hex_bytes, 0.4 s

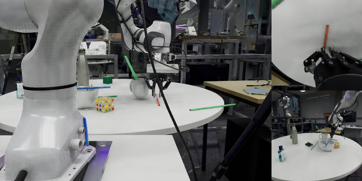R 104 229 1069, -1 98 18, -100 -2 3, 26. Camera 262, 0 19 98, 100 0 0

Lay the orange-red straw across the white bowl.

8157FF84C7EC7F97F9B4F
